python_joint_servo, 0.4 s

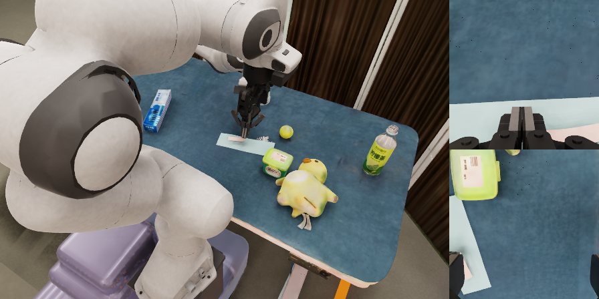R joints 0 -40 1 -154 0 113 44, 331 -246 305, -1 0 -100, -100 -2 1, 85. L joints 2 61 -43 -82 4 104 87, 468 -147 53, -63 -23 -74, -26 96 -8, 1. Camera -225 -522 830, 56 37 -74, 56 -83 0
right.servo_j([-0.006, -0.701, 0.015, -2.683, 0.008, 1.976, 0.774])
right.gripper.move(0.085)
left.servo_j([0.037, 1.061, -0.748, -1.426, 0.074, 1.821, 1.527])
left.gripper.move(0.001)

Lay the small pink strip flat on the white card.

left.servo_j([0.007, 1.081, -0.727, -1.395, 0.083, 1.807, 1.495])
left.gripper.move(0.000)
